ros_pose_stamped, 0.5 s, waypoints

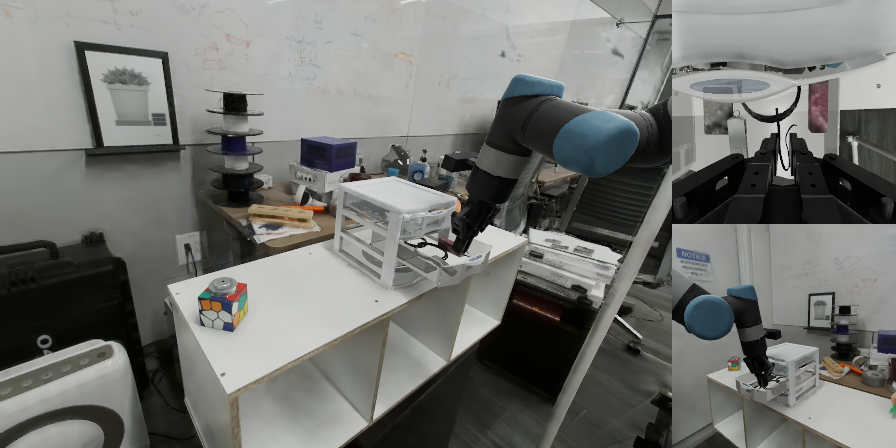R 566 -93 111, 18 -1 -98, -4 -100 0, 10. Camera 288 477 375, 70 -60 -39, -63 -77 7
pose: {position: {x: 0.5658, y: -0.0927, z: 0.1107}, orientation: {x: 0.996, y: -0.022, z: 0.092, w: 0.001}}
gripper: {position: 0.0105}

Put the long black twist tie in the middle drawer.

pose: {position: {x: 0.5634, y: -0.0894, z: 0.1117}, orientation: {x: 0.996, y: -0.022, z: 0.090, w: 0.003}}
gripper: {position: 0.0255}
